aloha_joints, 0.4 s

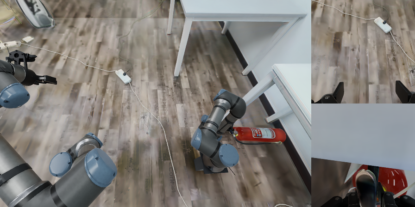R joints 52 4 105 -245 -155 -54, 283 -815 59, -32 -90 -29, -2 -30 95, 31. L joints -45 -54 -110 -86 71 42, 374 512 715, 47 1 -88, 0 -100 -1, 87. Camera -105 -12 1277, 51 -6 -86, -6 -100 3
[-0.783, -0.937, -1.918, -1.493, 1.238, 0.725, 1.00, 0.902, 0.066, 1.833, -4.283, -2.709, -0.947, 0.36]

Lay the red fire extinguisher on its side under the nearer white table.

[-0.783, -0.937, -1.918, -1.493, 1.238, 0.725, 1.00, 0.904, 0.064, 1.836, -4.281, -2.709, -0.944, 0.00]
